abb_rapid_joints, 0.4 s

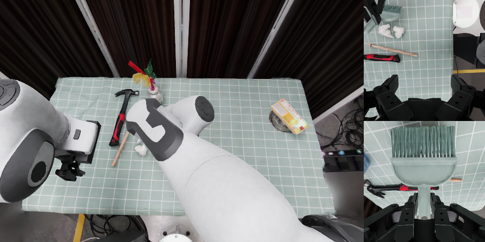R joints 41 13 -6 -129 69 151 29, 471 129 156, 8 58 -81, -99 14 0, 20. L joints -1 -40 1 -153 1 111 45, 327 253 301, -3 0 -100, -100 0 3, 85. Camera 206 -22 896, 39 3 -92, 8 -100 1
T_ROB_R: MoveAbsJ [41.5,13.0,-6.5,-129.1,69.2,151.2,28.8], vmax, fine, tool0;
T_ROB_R: g_MoveTo 20.5;
T_ROB_L: MoveAbsJ [-0.6,-40.3,0.8,-153.1,0.7,111.5,45.2], vmax, fine, tool0;
T_ROB_L: g_MoveTo 85.0;

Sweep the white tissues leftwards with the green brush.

T_ROB_R: MoveAbsJ [34.6,13.0,-11.3,-124.1,54.9,133.0,21.4], vmax, fine, tool0;
T_ROB_R: g_MoveTo 0.0;
